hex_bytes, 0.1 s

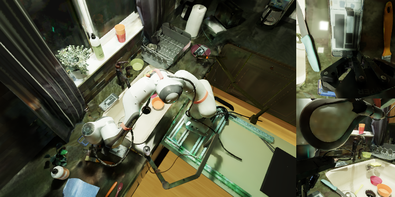R -306 1162 316, 0 100 0, -40 0 -92, 13. Camera 1182, 0 85 52, 100 0 0

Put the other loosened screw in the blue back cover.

800800800800800800DA0
